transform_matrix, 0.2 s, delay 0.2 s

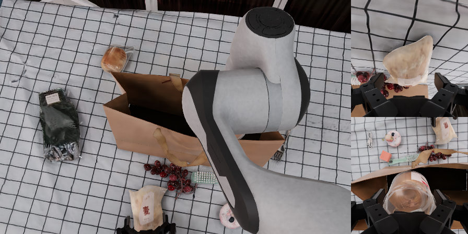R 484 -95 289, -13 1 -99, 9 100 0, 82. L 259 68 44, 68 18 -71, -25 97 1, 85. Camera 207 -17 1111, 30 5 -95, 17 -99 0
right matrix: -0.987 0.094 -0.134 0.484 0.093 0.996 0.012 -0.095 0.134 0.000 -0.991 0.289; gripper: 0.082
left matrix: -0.691 -0.250 0.678 0.259 -0.171 0.968 0.182 0.068 -0.702 0.010 -0.712 0.044; gripper: 0.085

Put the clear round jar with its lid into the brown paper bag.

right matrix: -0.981 0.120 -0.153 0.488 0.120 0.993 0.007 -0.094 0.153 -0.012 -0.988 0.226; gripper: 0.042
left matrix: -0.692 -0.242 0.681 0.259 -0.158 0.970 0.184 0.064 -0.705 0.020 -0.709 0.023
